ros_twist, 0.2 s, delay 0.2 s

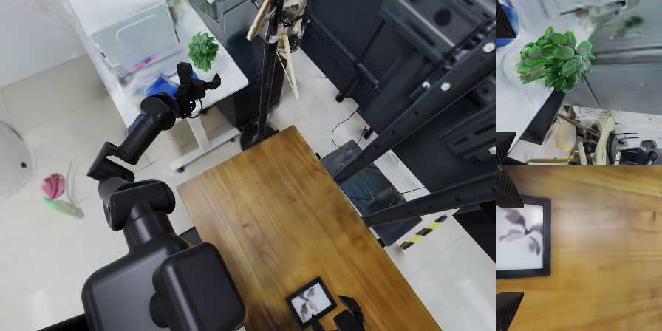R 317 -264 94, 0 43 -90, 100 0 0, 100. L 381 729 156, 58 68 -45, 77 -64 2, 107. Camera 178 8 1012, 17 29 -94, 87 -50 0

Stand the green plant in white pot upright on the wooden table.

right_twist: {linear: {x: 0.002, y: -0.006, z: 0.001}, angular: {x: -0.01, y: -0.01, z: 0.00}}
right_gripper: {position: 0.108}
left_twist: {linear: {x: 0.004, y: 0.081, z: -0.003}, angular: {x: 0.12, y: -0.07, z: 0.11}}
left_gripper: {position: 0.108}
